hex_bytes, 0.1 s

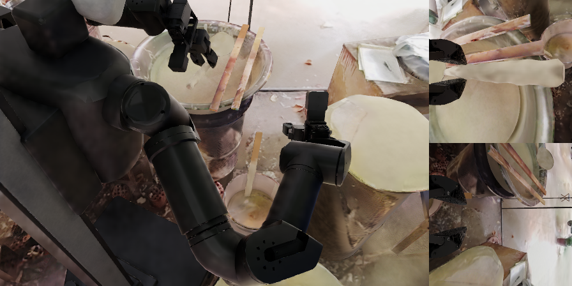R 255 759 654, 5 60 80, 100 -3 -5, 41. L -18 730 901, 30 91 30, -92 20 33, 23. Camera 1741, 0 79 61, 100 0 0

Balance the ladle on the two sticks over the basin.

8008008008008008008C67F66F087D80976E7ABFFF
